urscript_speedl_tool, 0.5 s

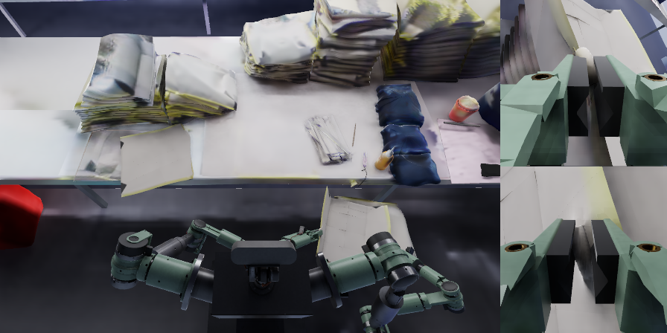R 671 1332 345, -18 74 65, 70 56 -45, 10. L 332 1314 413, 83 40 38, 54 -73 -42, 5. Camera 1320, 0 86 52, 100 0 0

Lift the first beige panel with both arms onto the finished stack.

speedl(in_tool([-0.007, 0.050, 0.029, -0.12, 0.04, -0.09]), a=5) # right
rq_move(255) # right
speedl(in_tool([-0.015, -0.027, 0.014, 0.00, 0.00, 0.00]), a=5) # left
rq_move(255) # left
